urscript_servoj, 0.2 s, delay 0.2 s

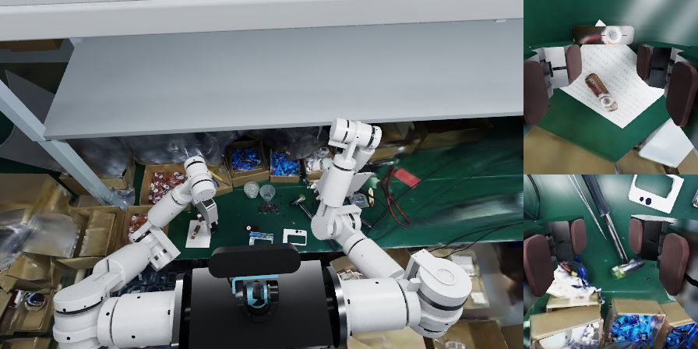R joints 157 -114 -72 -86 149 -148 -20, 413 -268 138, -2 18 -98, -10 98 18, 57. L joints -126 -97 143 -104 -33 134 -15, 418 218 21, -5 8 -100, -84 -54 -1, 70. Camera -101 -11 1277, 52 -2 -86, -6 -100 -2
servoj([2.7403, -1.9961, -1.2524, -1.5033, 2.5986, -2.5767, -0.3475]) # right
rq_move(111) # right
servoj([-2.2042, -1.6965, 2.5020, -1.8206, -0.5788, 2.3319, -0.2649]) # left
rq_move(79) # left

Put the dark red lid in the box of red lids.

servoj([-2.2057, -1.6821, 2.4848, -1.8414, -0.5789, 2.3117, -0.2539]) # left
